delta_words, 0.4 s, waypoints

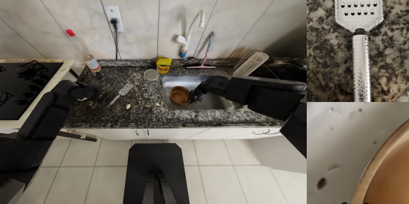R 276 594 335, -43 87 -25, -69 -13 71, 11. L -284 419 290, 27 86 44, 85 1 -53, 93. Base. Camera 520, 0 87 50, 100 0 0

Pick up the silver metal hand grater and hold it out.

R left 5 down 3 near 9 tipnear 1 ccw 1 open 21 L right 5 down 39 away 9 tipaway 1 ccw 2 tipleft 1 close 48
